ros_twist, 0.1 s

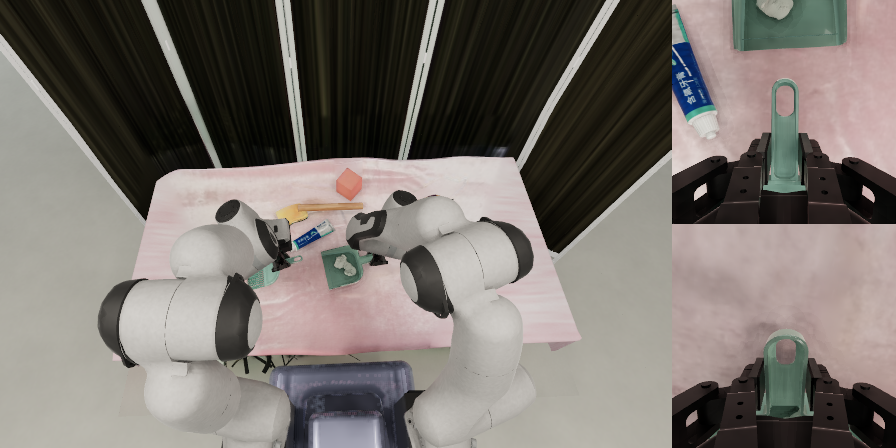R 477 -97 42, -4 20 -98, -98 -20 0, 28. L 432 182 124, 6 -30 -95, -99 -14 -2, 19. Camera -99 28 1200, 52 0 -85, -1 -100 0

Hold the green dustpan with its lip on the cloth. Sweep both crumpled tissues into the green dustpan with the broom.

right_twist: {linear: {x: -0.003, y: -0.002, z: 0.000}, angular: {x: 0.00, y: 0.00, z: 0.00}}
right_gripper: {position: 0.018}
left_twist: {linear: {x: -0.018, y: 0.103, z: -0.097}, angular: {x: 0.55, y: 0.03, z: -0.02}}
left_gripper: {position: 0.009}
